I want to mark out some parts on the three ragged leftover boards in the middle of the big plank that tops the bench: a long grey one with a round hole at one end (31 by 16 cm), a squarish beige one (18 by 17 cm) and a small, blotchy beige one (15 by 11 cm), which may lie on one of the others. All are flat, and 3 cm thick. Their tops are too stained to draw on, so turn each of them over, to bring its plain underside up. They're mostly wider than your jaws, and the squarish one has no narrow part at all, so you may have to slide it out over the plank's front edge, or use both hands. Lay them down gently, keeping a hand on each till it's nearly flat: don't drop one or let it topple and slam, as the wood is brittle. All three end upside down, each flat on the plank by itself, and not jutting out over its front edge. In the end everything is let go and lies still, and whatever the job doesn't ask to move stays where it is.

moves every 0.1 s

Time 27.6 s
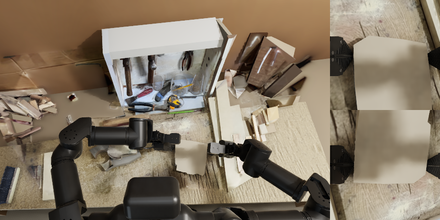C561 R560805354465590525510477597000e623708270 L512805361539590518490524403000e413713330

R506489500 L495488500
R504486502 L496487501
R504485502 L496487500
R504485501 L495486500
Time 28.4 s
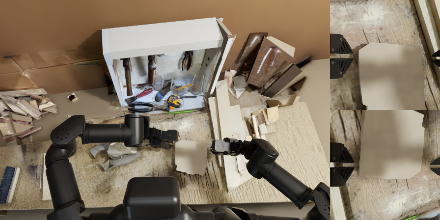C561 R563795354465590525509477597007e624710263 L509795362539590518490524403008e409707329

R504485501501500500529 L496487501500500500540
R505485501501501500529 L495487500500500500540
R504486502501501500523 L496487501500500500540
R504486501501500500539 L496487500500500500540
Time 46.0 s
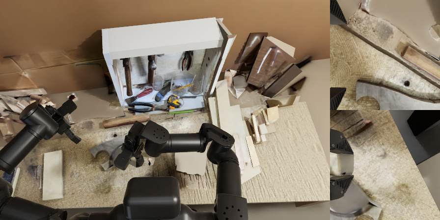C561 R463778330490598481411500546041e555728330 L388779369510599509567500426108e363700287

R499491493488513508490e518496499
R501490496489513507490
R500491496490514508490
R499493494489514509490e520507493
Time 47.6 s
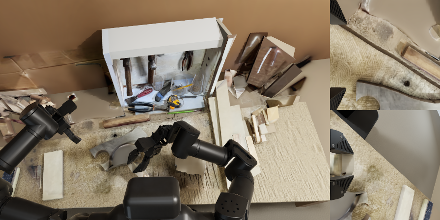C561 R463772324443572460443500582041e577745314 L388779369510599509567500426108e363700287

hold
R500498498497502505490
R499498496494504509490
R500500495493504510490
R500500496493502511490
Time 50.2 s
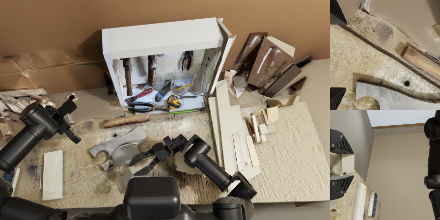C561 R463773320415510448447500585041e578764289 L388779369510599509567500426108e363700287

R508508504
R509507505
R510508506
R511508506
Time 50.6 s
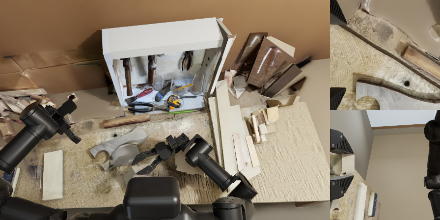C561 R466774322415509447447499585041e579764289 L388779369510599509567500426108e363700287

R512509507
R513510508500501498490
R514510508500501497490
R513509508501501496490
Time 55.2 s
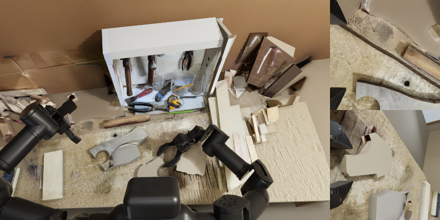C561 R495804340430558457448500585062e592750298 L388779369510599509567500426108e363700287

R502488501
R503484501
R503484501
R502484501
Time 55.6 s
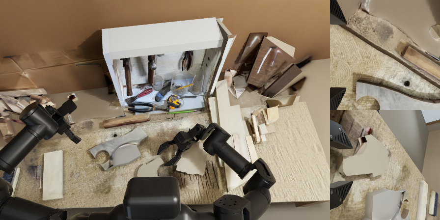C561 R496799340430558458448500586062e594748298 L388779369510599509567500426108e363700287

R502483501
R502488501
R502488501500500501523
R502486501500500501523
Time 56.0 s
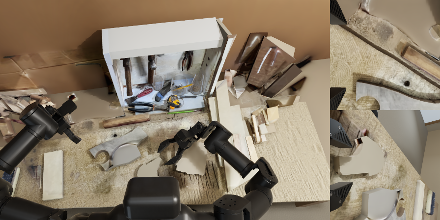C561 R496794341430557458448500586072e595747298 L388779369510599509567500426108e363700287

R503484501500500500518
R503484501500500500530
R503484501500500500525
R502484501500499500519
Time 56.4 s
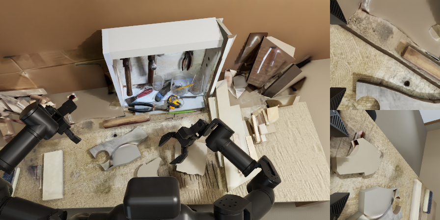C561 R498789341430557458448501586103e597745298 L388779369510599509567500426108e363700287

R501490501500499500508
R500495500
R500499499
hold
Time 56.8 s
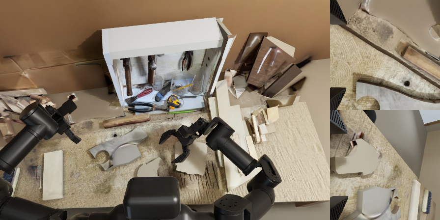C561 R498787342430557457448500585108e597744299 L388779369510599509567500426108e363700287

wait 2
L502501502e501499503
L509502505e504498507
L518504511501502500500e508496514
L527507515e512495521
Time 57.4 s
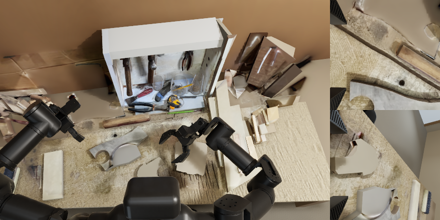C561 R498787341430557457448500585108e597744299 L393780372511599510567500425108e365699291

L534510517501502500500e516495526
L542511518e520495530
L549512518501502499500e524495532
L555513517e528495534
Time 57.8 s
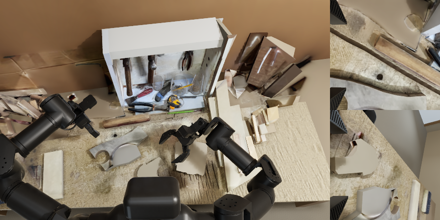C561 R498787341430557457448500585108e597744299 L411785380512599512565501424108e373697303

L558515514e532497534
L562515510e536499534
L564515507e537500531
L563514503500499500500e538501528
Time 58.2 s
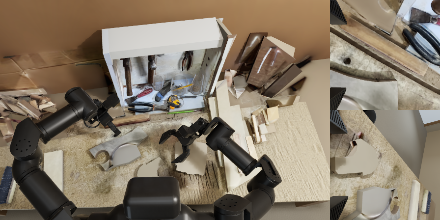C561 R498787341430557457448500585108e597744299 L437790384512599512565501424108e387696317

L561514498e538502524
L556513495499499501500e537503521
L551512492498499501500e536504518
L544510491498499501500e532504514
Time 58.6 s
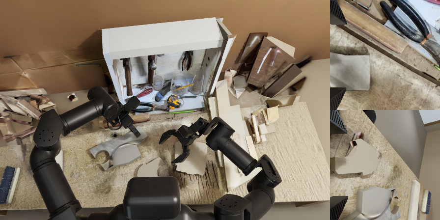C561 R498787341430557457448500585108e597744299 L459795382512599511567500425108e400697325

L536508491e526504510
L526506492499500501500e520504507
L515504495e513503504
L506502498e507501502
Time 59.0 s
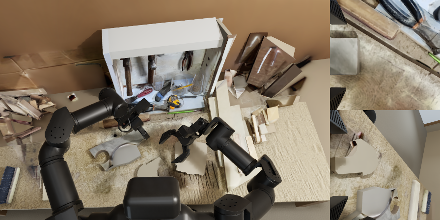C561 R498787341430557457448500585108e597744299 L468797380511599510567500426108e407698328

L502501500
hold
hold
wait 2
L499504499
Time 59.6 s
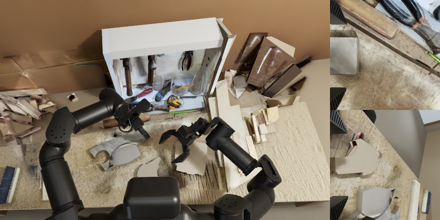C561 R498787341430557457448500585108e597744299 L468797380511599510567500426108e407698328

L497508498500499500500
L496508497
L497508496
L498508497
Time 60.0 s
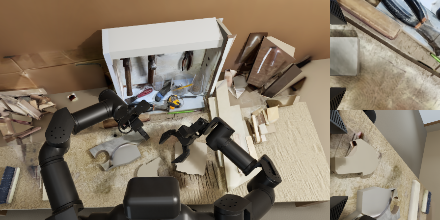C561 R498787341430557457448500585108e597744299 L468799380511599510568500426108e407699328

L497509497
L498509498
L499508499
L499508499
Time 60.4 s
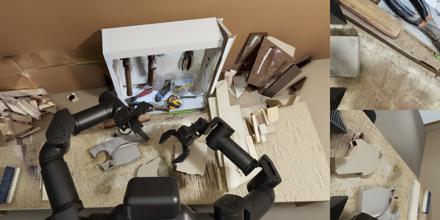C561 R498787341430557457448500585108e597744299 L467802380511599510568500426108e406701328

L500507499
L500505499
L500505499
L499505499
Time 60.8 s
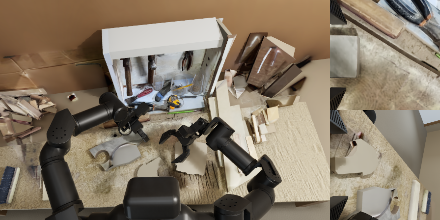C561 R498787341430557457448500585108e597744299 L467804379511599510568500426108e406702328

L499506499
L500505499
L500505499
L500504500
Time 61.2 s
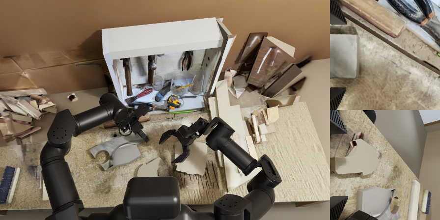C561 R498787341430557457448500585108e597744299 L467805379511599510568500426108e406702328

L499504500
L500503499
L500504499
L500504499
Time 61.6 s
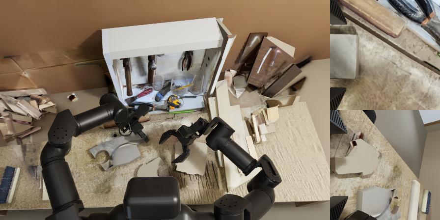C561 R498787341430557457448500585108e597744299 L467806379511599510568500426108e407703328

L500504499
L500504500
L499504500
L499504499
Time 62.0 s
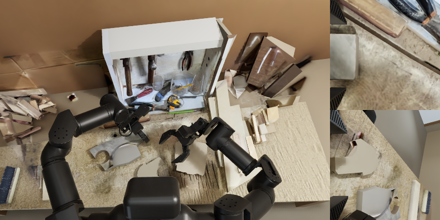C561 R498787341430557457448500585108e597744299 L467807379511599510568500426108e407703328

L500504499
L500504499
L499503499500500501460
L499502500500500501460
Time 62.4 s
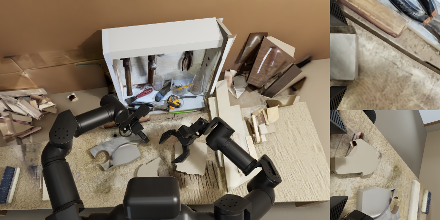C561 R498787341430557457448500585108e597744299 L467808380510599510568500426098e407704328

L500501499499500500460
L500501499499500500460
L499501499500500500460
L499501499500500500460
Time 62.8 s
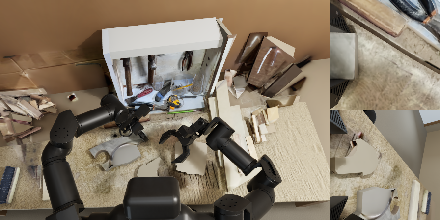C561 R498787341430557457448500585108e597744299 L467808379510599510568500426079e407704328

L499501499500500500460
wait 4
L499495499
L499489500500500499490
L500484500
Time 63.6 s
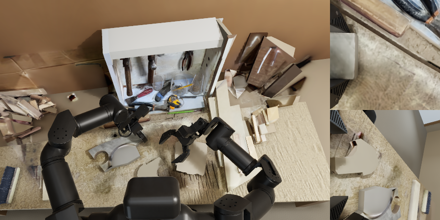C561 R498787341430557457448500585108e597744299 L466807378510599509568500426079e406703328

L503481503502500498490
L505480503502500498490
L505480503502500498490
L505479503502500498490
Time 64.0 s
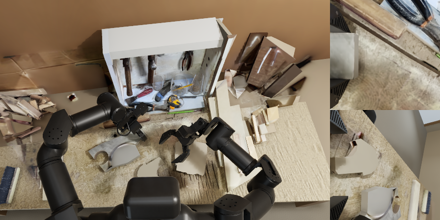C561 R498787341430557457448500585108e597744299 L466801378511599510568500426079e404700327

L504480503
L504480504502500498490
L504480504502500497490
L504479503502500497490
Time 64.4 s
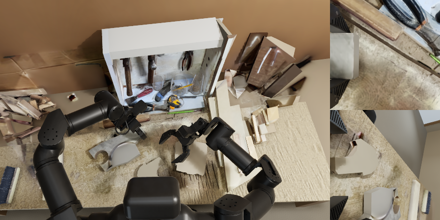C561 R498787341430557457448500585108e597744299 L466796379513598512568500427079e402698326

L504480503
L505480503502500498490
L504479503502500498490
L504479503502500498490
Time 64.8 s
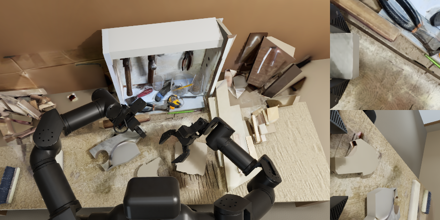C561 R498787341430557457448500585108e597744299 L466790379514598513568500427079e400695325

L504480503502501498490
L504480503502501498490
L504479503503500498490
L504478503503500498490
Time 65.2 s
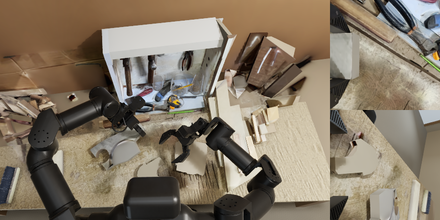C561 R498787341430557457448500585108e597744299 L466784379516598515568500427079e398693323

L504480503502500497490
L504480503502500497490
L504479503
L505478502
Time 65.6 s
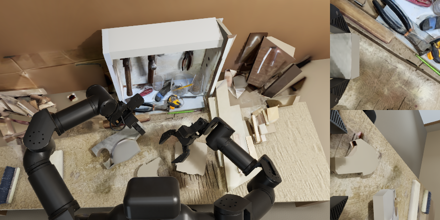C561 R498787341430557457448500585108e597744299 L466779379517597516568500427079e396691322

L505479503502500498490
L504480504503500497490
L503479504503500497490
L504478503503500497490
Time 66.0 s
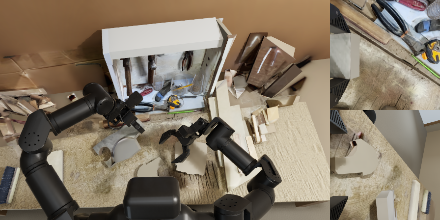C561 R498787341430557457448500585108e597744299 L466773379519596518568500427079e395688321

L505479503502500498490
L504480502502501498490
L505479503503501498490
L504478503503500497490
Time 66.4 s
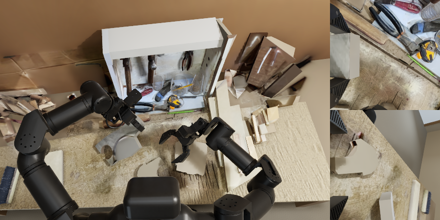C561 R498787341430557457448500585108e597744299 L466768379521596519568500426079e393686319

L504479503502500497490
L503479503503500497490
L504478503504500496490
L504478503505500495490
